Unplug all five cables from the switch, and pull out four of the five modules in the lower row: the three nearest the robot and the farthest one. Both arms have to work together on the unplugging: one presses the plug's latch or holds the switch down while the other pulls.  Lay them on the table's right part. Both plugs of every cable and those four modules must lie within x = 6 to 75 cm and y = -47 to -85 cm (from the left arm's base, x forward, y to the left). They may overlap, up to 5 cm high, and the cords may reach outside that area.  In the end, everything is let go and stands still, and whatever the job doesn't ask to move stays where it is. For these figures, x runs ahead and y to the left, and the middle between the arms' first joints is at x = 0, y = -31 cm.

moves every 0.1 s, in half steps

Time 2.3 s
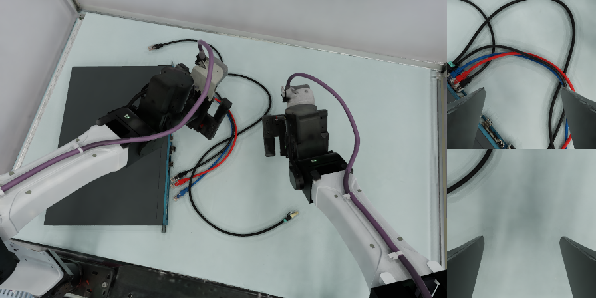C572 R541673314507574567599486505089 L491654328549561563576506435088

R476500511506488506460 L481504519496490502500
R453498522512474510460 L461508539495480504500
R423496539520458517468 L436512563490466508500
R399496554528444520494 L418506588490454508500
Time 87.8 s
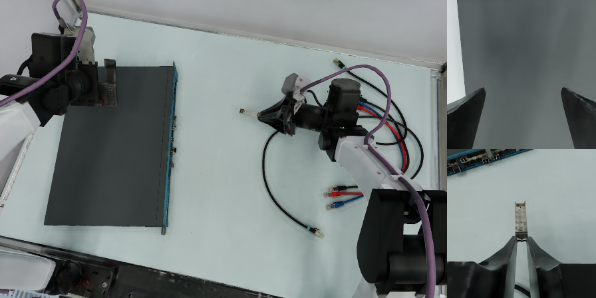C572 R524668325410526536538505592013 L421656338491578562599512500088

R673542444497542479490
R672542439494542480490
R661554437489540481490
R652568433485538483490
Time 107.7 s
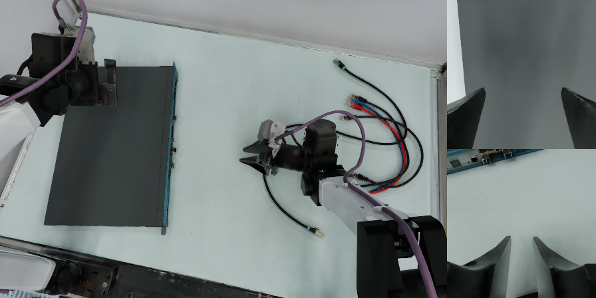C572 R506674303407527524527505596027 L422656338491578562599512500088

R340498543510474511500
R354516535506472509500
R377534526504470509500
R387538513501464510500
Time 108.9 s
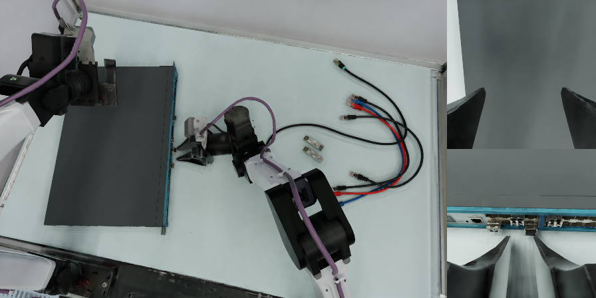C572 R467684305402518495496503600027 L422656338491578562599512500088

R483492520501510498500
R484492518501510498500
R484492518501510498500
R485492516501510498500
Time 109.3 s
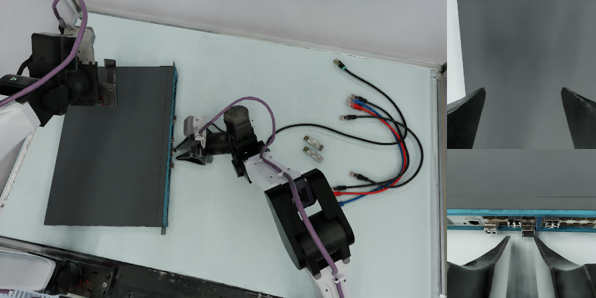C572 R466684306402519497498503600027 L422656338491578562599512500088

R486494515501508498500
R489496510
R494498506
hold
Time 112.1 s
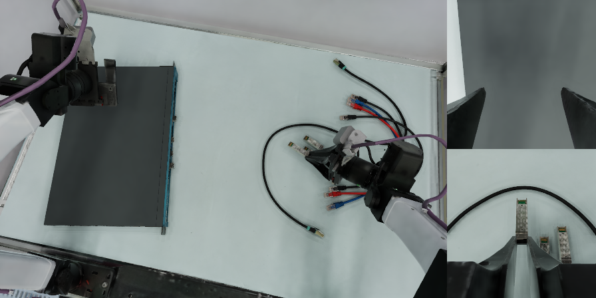C572 R554674302427535558563502578013 L422656338491578562599512500088

R573554452494508494490
R532560461
R510568466494492501490
R502548471495494504490
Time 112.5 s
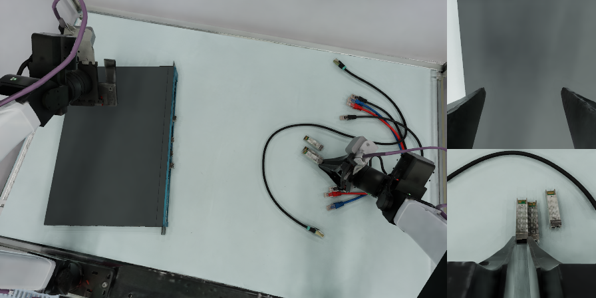C572 R562682299430539560565501576013 L422656338491578562599512500088

R500522474500494504490
R497502479501496506490
R496498481501496506490
R494498480498496506490
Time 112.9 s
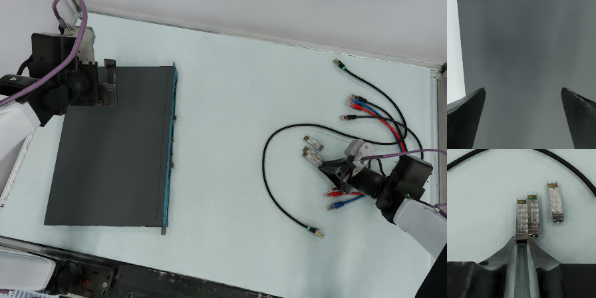C572 R562684298430539559565501576013 L422656338491578562599512500088

R494498480498496506490
R493498481498496506490
R492498483498498506490
R493498488
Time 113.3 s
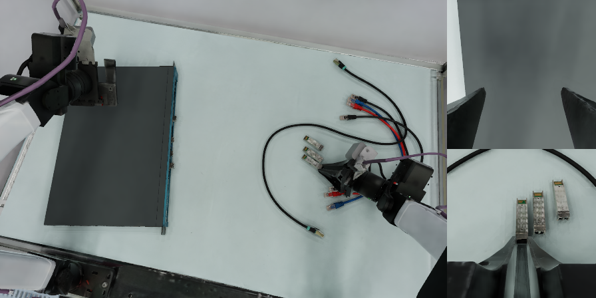C572 R562684296428537558563502577013 L422656338491578562599512500088

R496496495
hold
R503496502
R503496502
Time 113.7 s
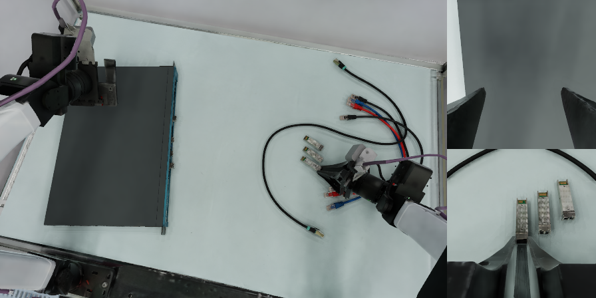C572 R561684295427537558563503578013 L422656338491578562599512500088

R502496504
R502496504
R504498505
R502500504
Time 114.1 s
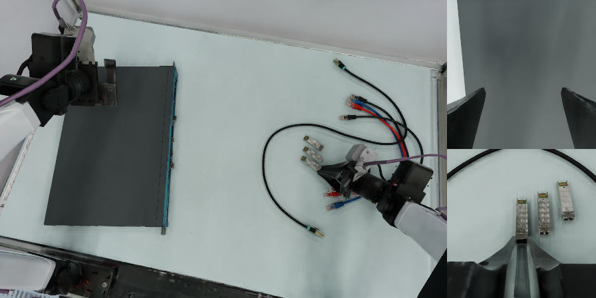C572 R561684295427537558563503578013 L422656338491578562599512500088

R502500504
R502502504
R502500504
hold
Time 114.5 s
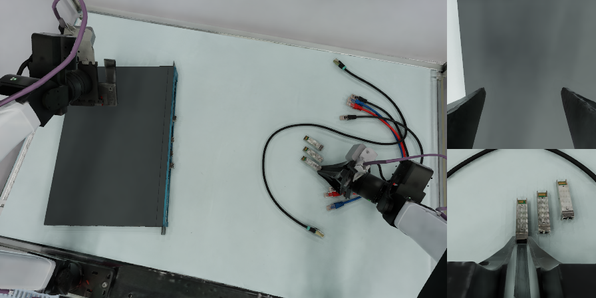C572 R561684296428537558563503577013 L422656338491578562599512500088

hold
hold
hold
hold
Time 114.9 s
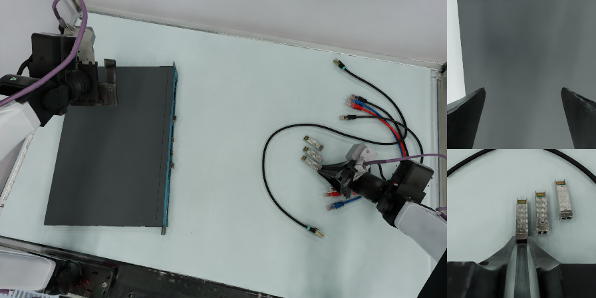C572 R562684296428537558564503577013 L422656338491578562599512500088

hold
hold
R504474498500498500515
R506446494500498500515
R465426495502492501514
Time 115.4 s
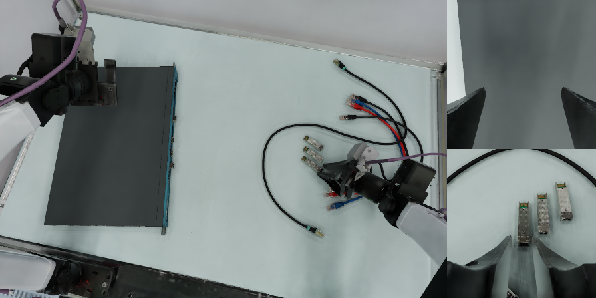C572 R561680295428537558564503577026 L422656338491578562599512500088

R426420498504484505500
R371450498502474508500
R325486495497466512500
R309510494493466515500
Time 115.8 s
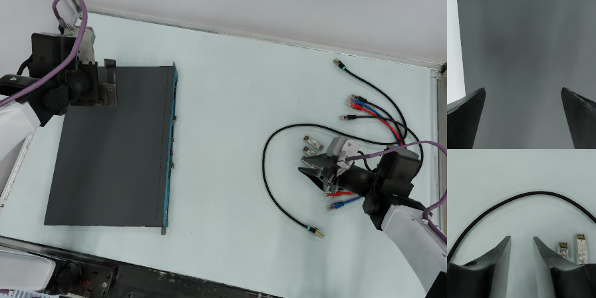C572 R542671295419533548551500586027 L422656338491578562599512500088

R316510501497470512500
R325506514500474512500
R326512519501476510500
R326516519502474511500
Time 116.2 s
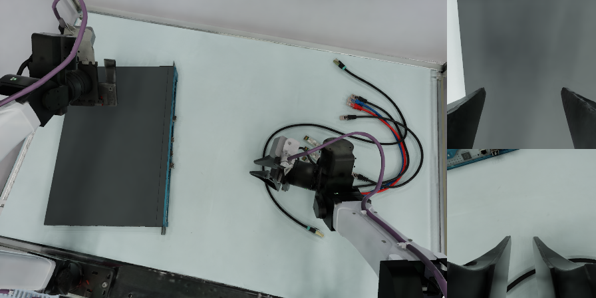C572 R512672293409529531533504594027 L422656338491578562599512500088

R326510527504472512500
R340514531509470513500
R356526529506468513500
R377544521504464512500
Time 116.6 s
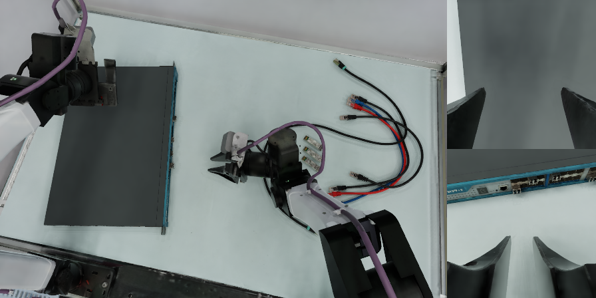C572 R490674295404524516518502598027 L422656338491578562599512500088

R391554511502462511500
R405544501501470510500
R414532493500480507500
R428520490500488504500
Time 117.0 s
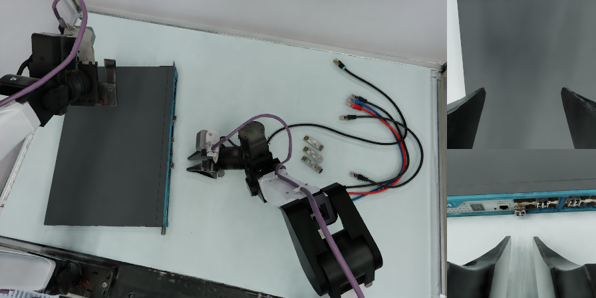C572 R473681297402520502503503600027 L422656338491578562599512500088

R435514494501492503500
R448514503
R455518507
R471520508
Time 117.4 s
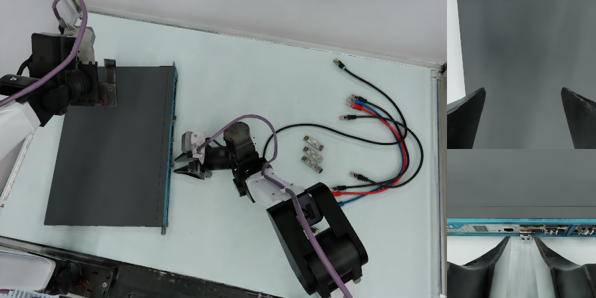C572 R467680296402519499499502600027 L422656338491578562599512500088

R481522507
R488520507
R490520508
R491520506
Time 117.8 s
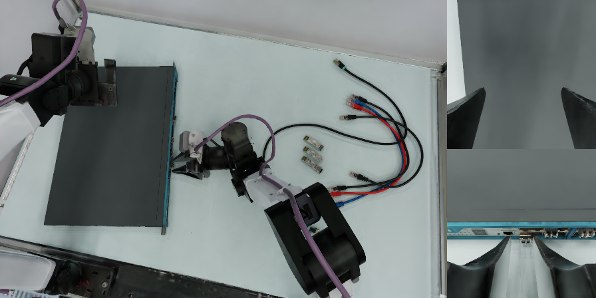C572 R465680296402519499500503600027 L422656338491578562599512500088

R491520506
R492518505
R494512501
R496502502
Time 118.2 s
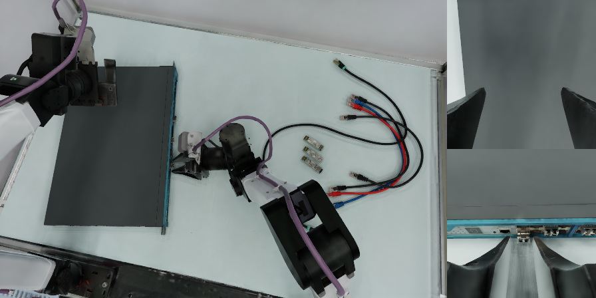C572 R464683296402520500500503600027 L422656338491578562599512500088

R498496503
hold
hold
hold
hold
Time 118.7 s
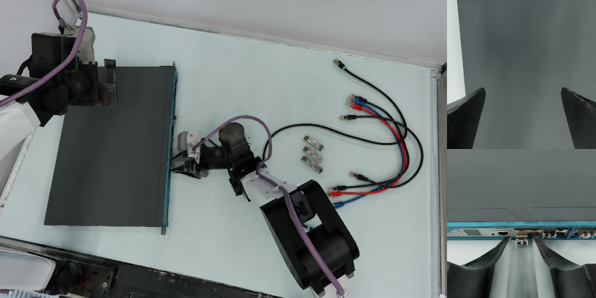C572 R464682297402520500500502600027 L422656338491578562599512500088

R501502498500500500474
R501502498500500500474
R501502498500500500484
R501502498500500500488
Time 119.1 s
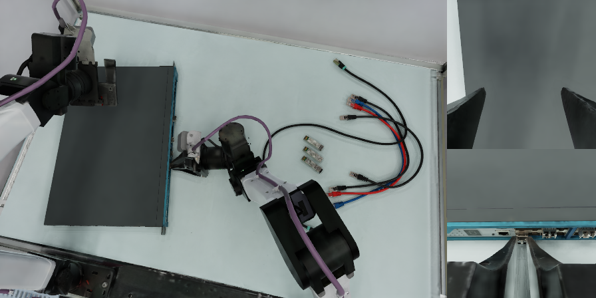C572 R464682297402519500500503600013 L422656338491578562599512500088

R501502498500500500488
R501502498500500500488
R520502499
R540502500
R560502498
R576502496
R593502495
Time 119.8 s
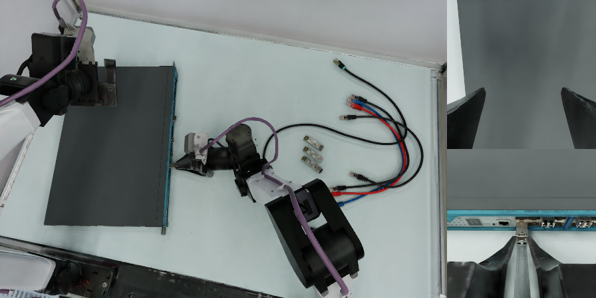C572 R469683297402518500500500600013 L422656338491578562599512500088

R593500495495500497490
R603484495494512494490
R616466496495522492490
R635442496496534491490
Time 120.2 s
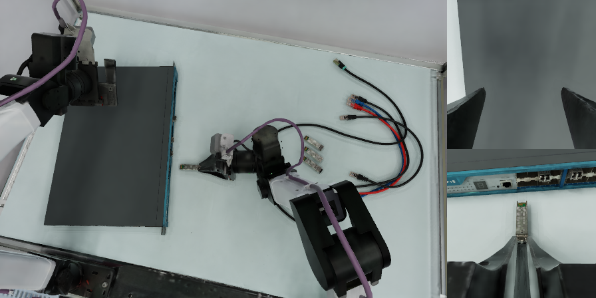C572 R485683296402521506507506600013 L422656338491578562599512500088

R642418501504542490490
R657430496503546488490
R671454488500548486490
R681486480495546485490
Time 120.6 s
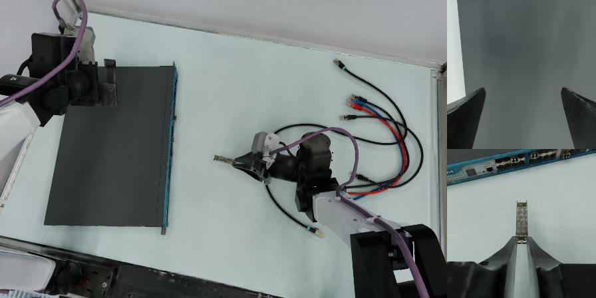C572 R509672296408524530531502595013 L422656338491578562599512500088

R685504471491544485490
R681508466491540485490
R678506462491536485490
R669510458491534485490
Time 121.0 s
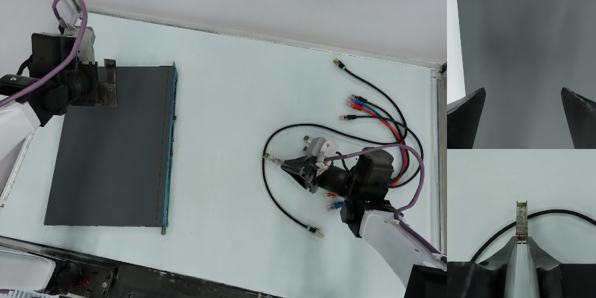C572 R539672295421532552555501583013 L422656338491578562599512500088

R657516451489530488490
R608536453490516494490
R566552459492504497490
R528552471497494501490
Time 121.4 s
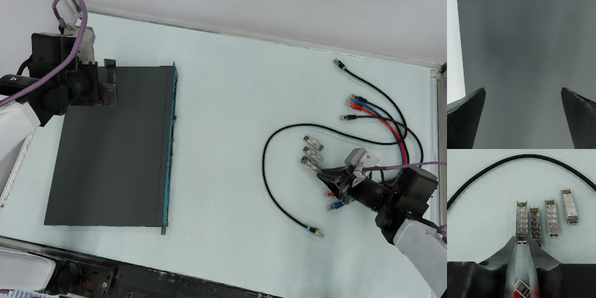C572 R559678291431539561567501575013 L422656338491578562599512500088

R510554478498490503490
R504526483501492506490
R502504489506494506490
R499500490502496504490
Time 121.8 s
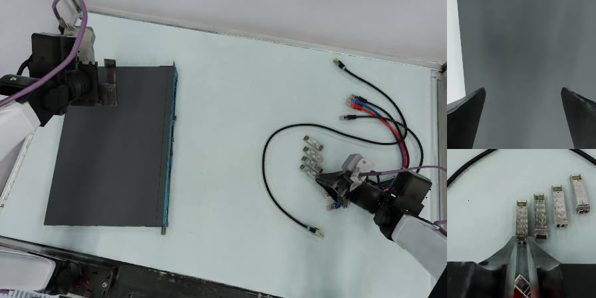C572 R560683290429539559564501576013 L422656338491578562599512500088

R499500490
R499500490
R499500490498498506490
R498500489498498506490
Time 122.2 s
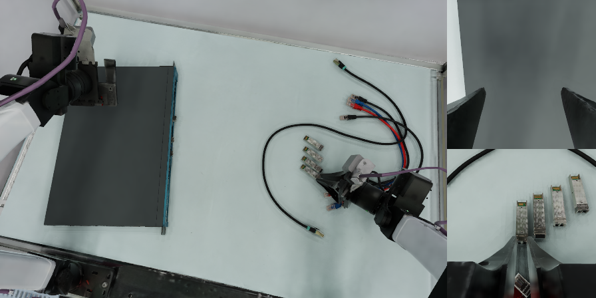C572 R560683290429538559564500577013 L422656338491578562599512500088

R495500490497498505490
R494498491
R493498493
R496498495
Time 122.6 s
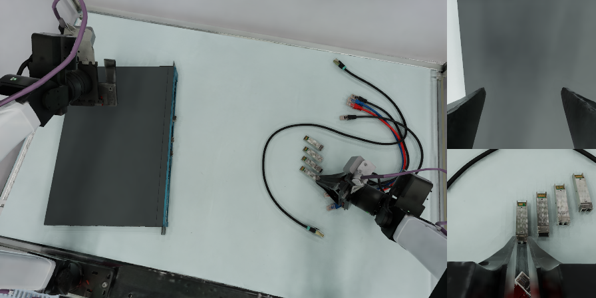C572 R560683289428537558564502577013 L422656338491578562599512500088

hold
hold
hold
hold
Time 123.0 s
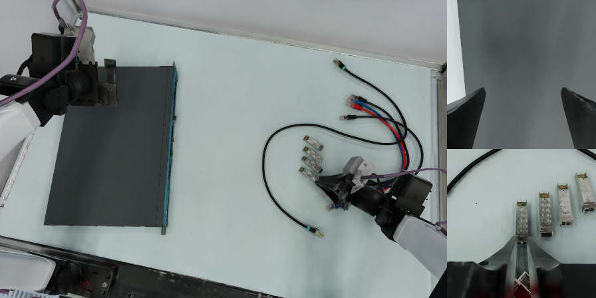C572 R559683288427537558563503577013 L422656338491578562599512500088

R502498504
hold
R502498504
R502498504
R502498504
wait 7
R503478499501500498518
R507456497500500500518
R499420497501500498517
R495394497
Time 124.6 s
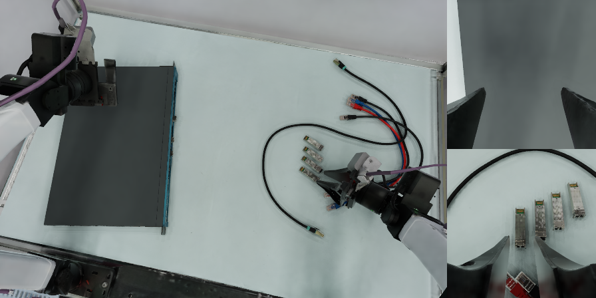C572 R560676290428537559563501577030 L422656338491578562599512500088

R473392497
R453404499495500504500
R447438497488500507500
R453460496486502507500
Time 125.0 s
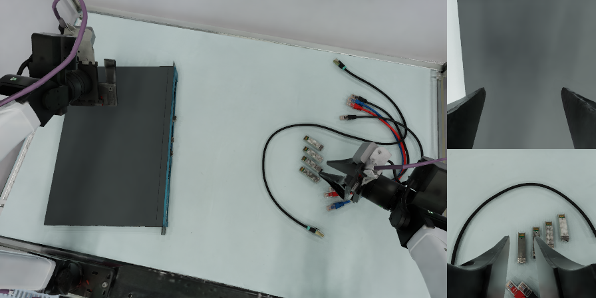C572 R555660291427535559562497578030 L422656338491578562599512500088

R475482498487504506500
R489494498489504502500
R494498498492504502500
R494500498
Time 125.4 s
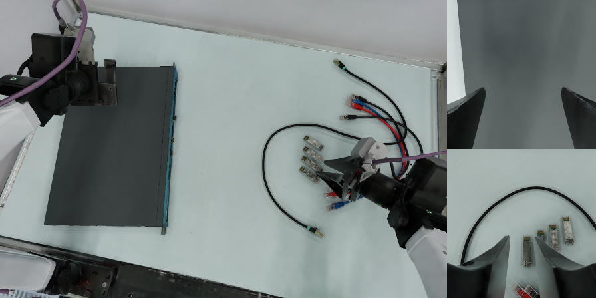C572 R553658291428537559564501577030 L422656338491578562599512500088

R494500498
R494500498
R494498498
R497498498
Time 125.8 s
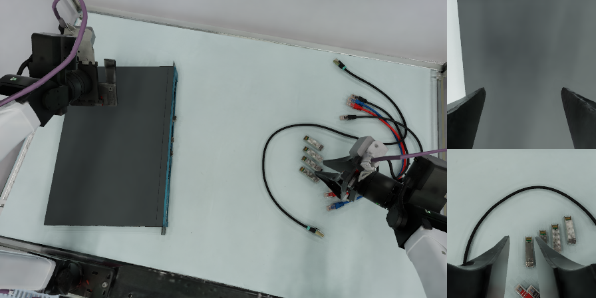C572 R553658291428537559564502577030 L422656338491578562599512500088

hold
hold
hold
hold
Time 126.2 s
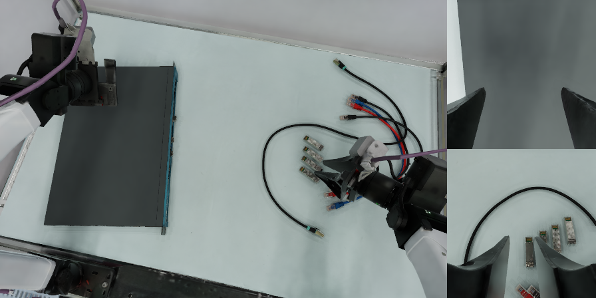C572 R553658291428537559564502577030 L422656338491578562599512500088

hold
hold
hold
hold
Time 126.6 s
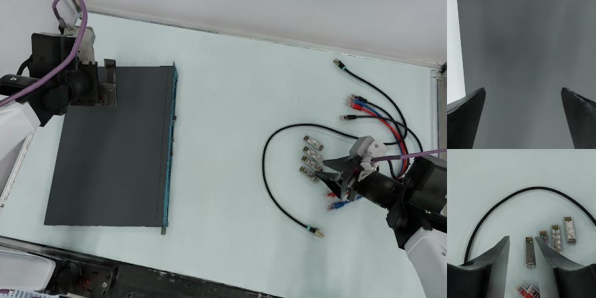C572 R553658291428537559564502577030 L422656338491578562599512500088

hold
hold
hold
hold
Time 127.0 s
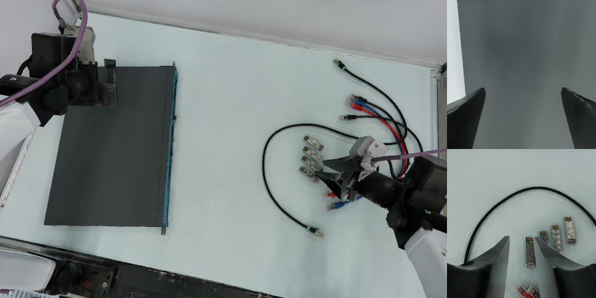C572 R553658291428537559564502577030 L422656338491578562599512500088

hold
hold
hold
hold
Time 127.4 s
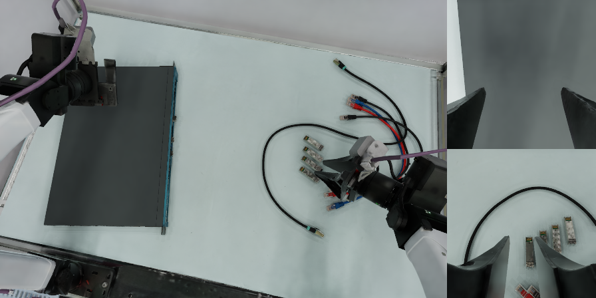C572 R553658291428537559564502577030 L422656338491578562599512500088

done
